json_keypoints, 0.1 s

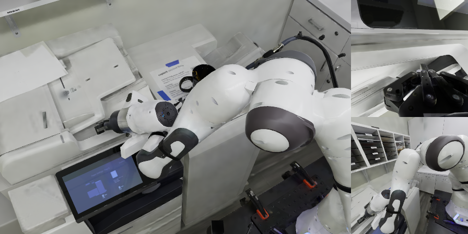R 637 430 58, 63 40 -66, -23 91 33, 0. Camera -8 529 955, 49 -30 -82, -53 -85 0
{"arm": {"points": [560.9, 381.9, 137.4, 639.2, 421.2, 54.8, 634.4, 439.6, 61.5]}}

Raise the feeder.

{"arm": {"points": [583.6, 392.8, 127.6, 661.3, 433.3, 44.9, 656.4, 451.9, 52.0]}}
